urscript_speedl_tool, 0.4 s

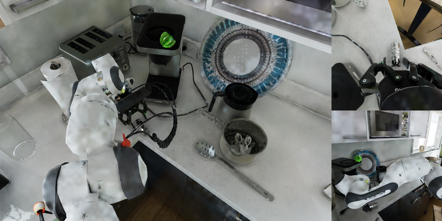R -120 801 569, 37 89 -26, -80 17 -58, 64. Camera 823, 0 78 63, 100 0 0

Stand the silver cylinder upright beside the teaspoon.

speedl(in_tool([0.001, 0.000, 0.001, 0.00, 0.00, 0.00]), a=5)
rq_move(69)
